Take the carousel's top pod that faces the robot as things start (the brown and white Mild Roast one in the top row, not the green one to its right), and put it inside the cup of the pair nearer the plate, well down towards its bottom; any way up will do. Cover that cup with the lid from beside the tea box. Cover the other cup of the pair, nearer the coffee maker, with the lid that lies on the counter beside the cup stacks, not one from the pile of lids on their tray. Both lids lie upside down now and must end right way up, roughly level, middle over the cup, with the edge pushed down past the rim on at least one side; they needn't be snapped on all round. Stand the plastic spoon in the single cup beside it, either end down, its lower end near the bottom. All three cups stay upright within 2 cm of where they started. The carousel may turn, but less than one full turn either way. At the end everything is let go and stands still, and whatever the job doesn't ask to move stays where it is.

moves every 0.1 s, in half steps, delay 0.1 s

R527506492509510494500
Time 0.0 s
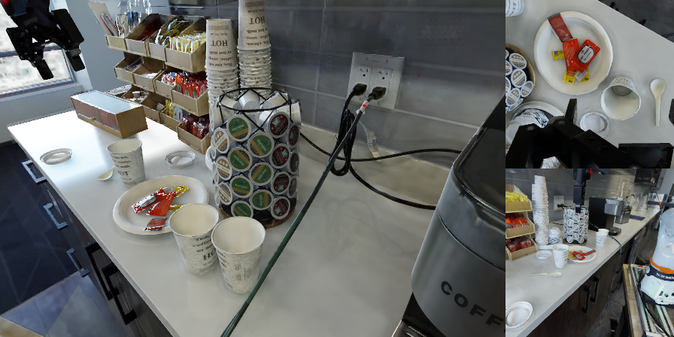C531 R407537400523597494407523528089e352457291

R556514484518522490500
R583520476527530484500
R597526465531534481500
R598526459533536481500
R593524456534536478500
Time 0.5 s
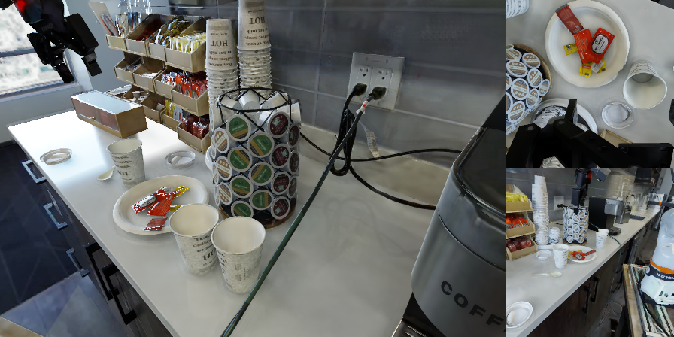C531 R418540399528596501413524544089e350457290

R589522457534536478500
R589522457534536478500
R587522457534536478500
R589522457534536478500
R587522457534536478500
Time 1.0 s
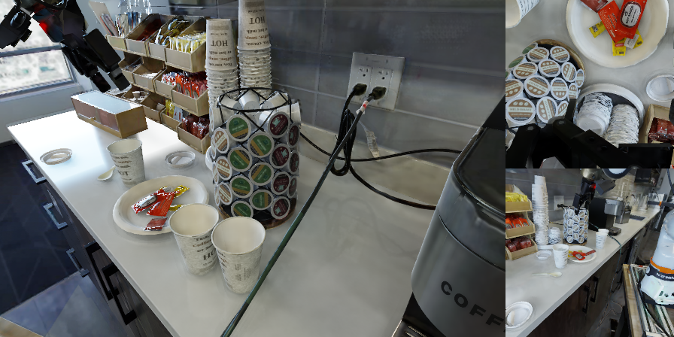C531 R436544394540591512429523567089e346458289

R587522459535536480500
R587522459533536481500
R588524463533536481500
R560520475522526487500
R555522478520524488500
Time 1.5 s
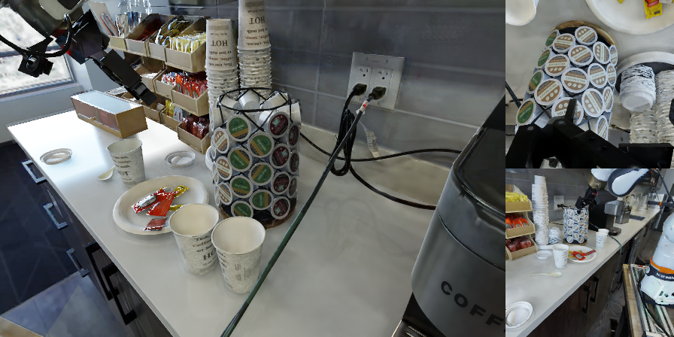C531 R453547387554582519449514585089e343458294

R550518483520522488500
R552516483520522488500
R537516484512516491500
R532514487511514494500
R529512490511512494500
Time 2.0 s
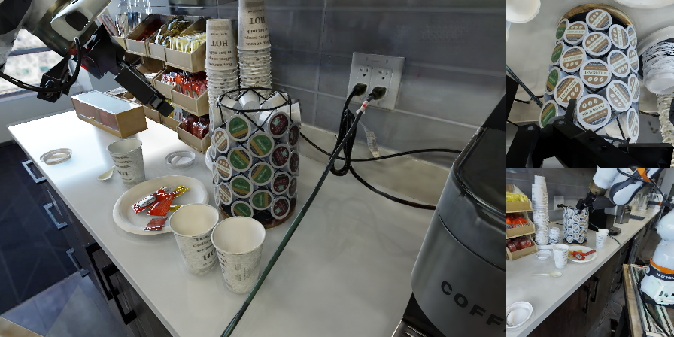C531 R462550384562576520462507592089e343457303

R529508490511510494500
R527506490509510494500
R525506491509508494500
R523504493509508494500
R523504495507508494500
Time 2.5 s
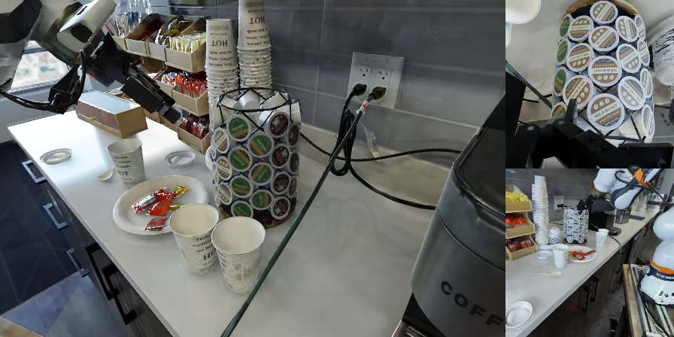C531 R466551383565573520468503595089e344456309

R523504495507508494500
R520500498505504495500
R514498499
R510496500
R507496503
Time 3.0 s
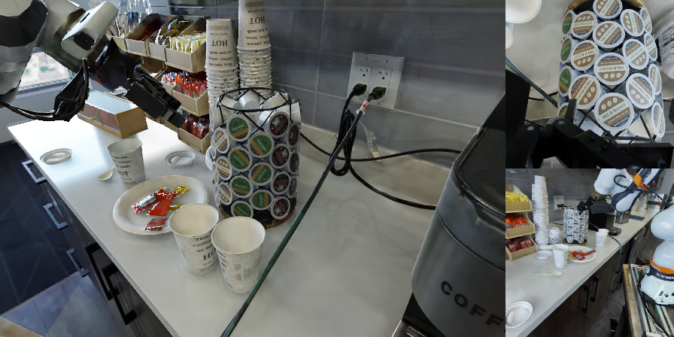C531 R469552382567572520471501596089e344456314

R507496503
R507496503
R506498501
R504498501
Re507498494
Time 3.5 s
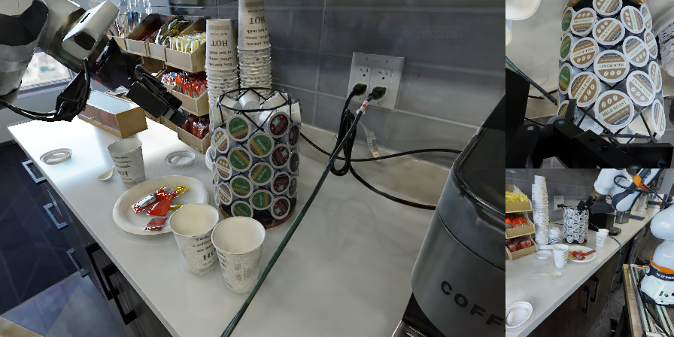C531 R470552382568571520471501596089e344456314

hold
hold
hold
hold
hold
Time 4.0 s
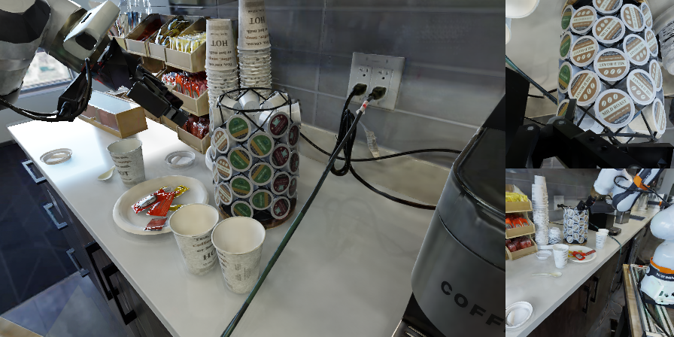C531 R470552382568570520471500596089e345456315

hold
hold
hold
R499502496
R501502496
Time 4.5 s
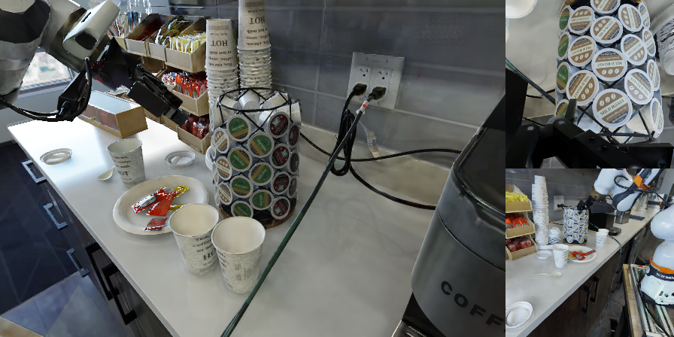C531 R470552382568571521470500596089e346456315

R501502496
R521506502
R542512507500498500500
R558514512
R566516521
R559516528505494503500
R549514530505494503500
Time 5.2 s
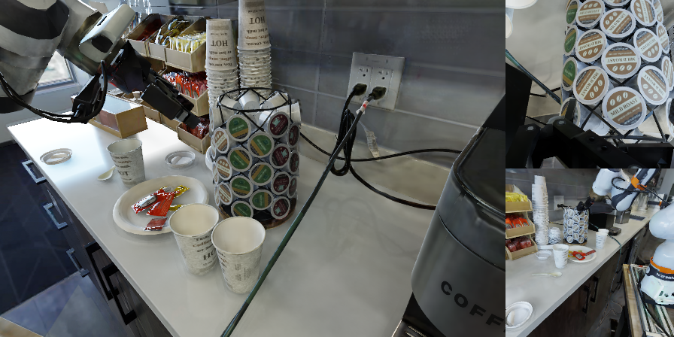C531 R476553382568571518471503596089e351456318

R532508528507494503500
R519504523506496501500
R508500519506496501460
R503496514506496499460
R499496513504496499460
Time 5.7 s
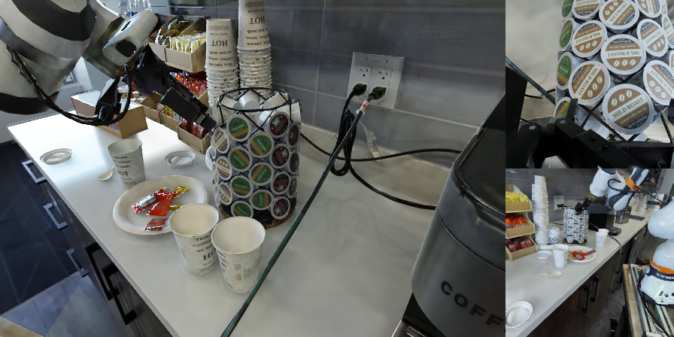C531 R482555384567571519471502596082e359455320

R498496511504496499460
R499496506504498499460
R501496504502498500460
R500498500502500500460
R500498500500500500460
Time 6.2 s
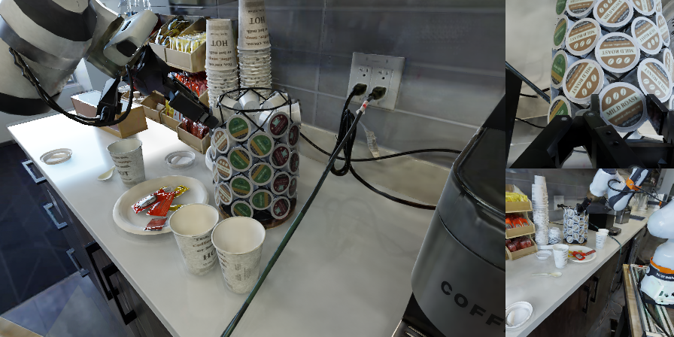C531 R482555386567571522469500595050e360455321

R500498500500500500460
hold
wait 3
R485496495
R469494490
R452492484
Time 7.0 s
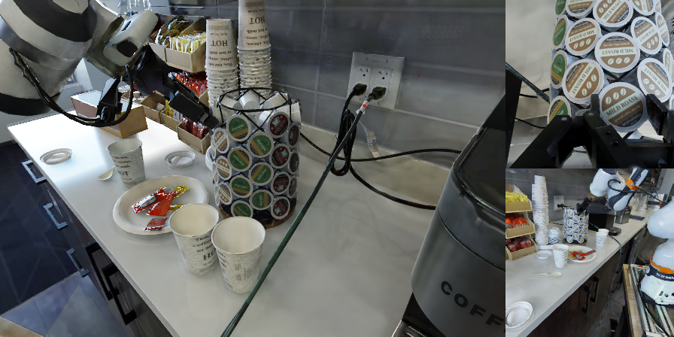C531 R481555386567571522469500595050e359455320

R435490475
R417488466
R405486459
R399490446495502503490
R397492436492502510490
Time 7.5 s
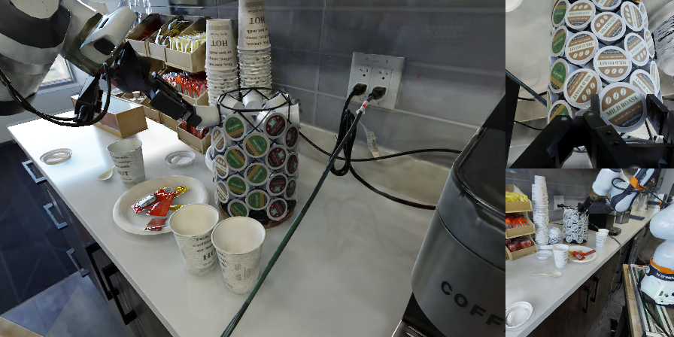C531 R472553385566571524468498595050e351456314

R408504423485502526490
R419514417482500539490
R448530419480498549490
R470542427481496555490
R492548434479496557490
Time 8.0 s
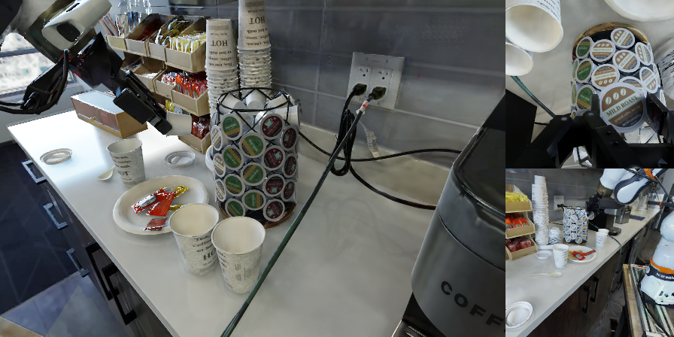C531 R462553372553583517471499596050e345457294

R510548441479496557490
R519548447477496558490
R526550450478494560490
R530552451476494560490
R533552452476494560490
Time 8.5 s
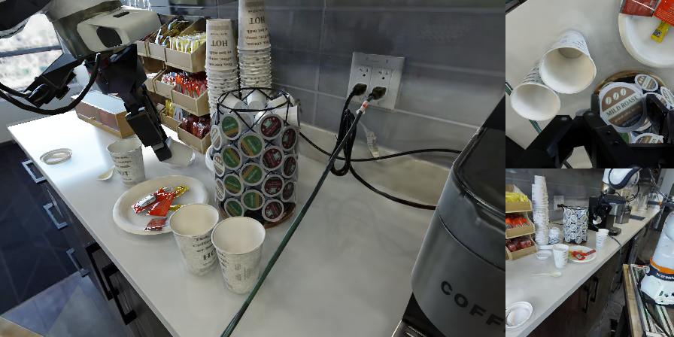C531 R464560359522597509471498596050e356456292

R534548456477496556490
R529544463478496552490
R524536470481496545490
R515526483484494532490
R510522488487496527490
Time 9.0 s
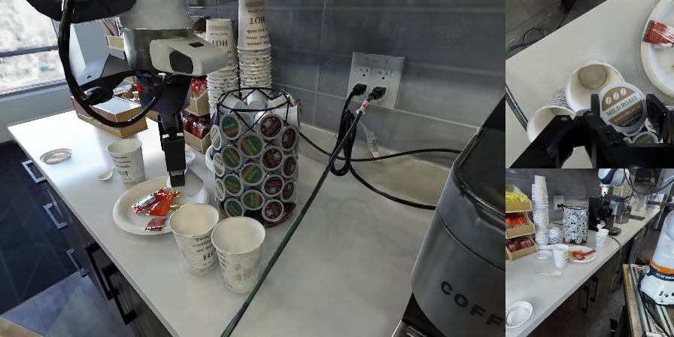C531 R470567350493600499471499596050e372455305

R504516489489496525490
R499514488491496524490
R499512486491496524490
R499512486493498524490
R499512486493498524490
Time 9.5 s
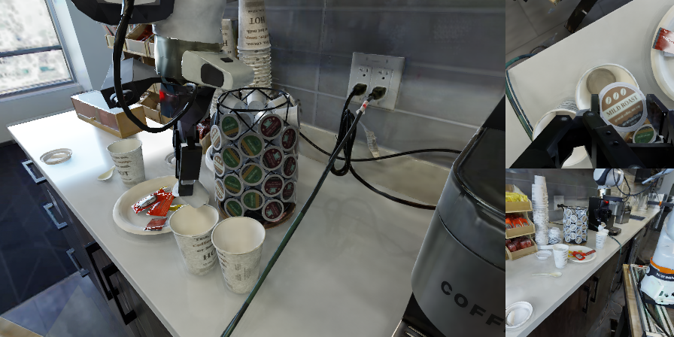C531 R472569348482598495470500595050e379457314

R499512486492498522490
R498510488494498518490
R494508493495498513490
R491504496496498511490
R487502499498498511490
